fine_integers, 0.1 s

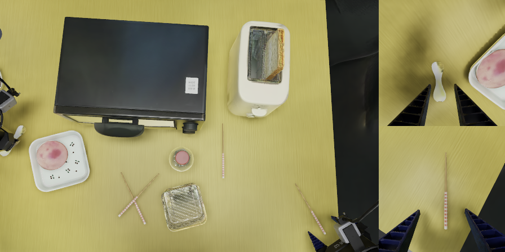R 150 -397 36, 42 27 -86, 51 -86 -2, 79. L 395 463 43, 6 -6 -100, -56 -83 1, 43. Camera 300 3 872, 15 -4 -99, 0 -100 4
15042,-39713,3627,-27865,-7587,-7435,7883,39474,46270,4261,29667,-9070,1219,4294

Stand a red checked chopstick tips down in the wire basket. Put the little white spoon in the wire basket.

14855,-40021,3318,-27853,-7638,-7421,8028,39563,46540,3871,29770,-8962,1200,4348
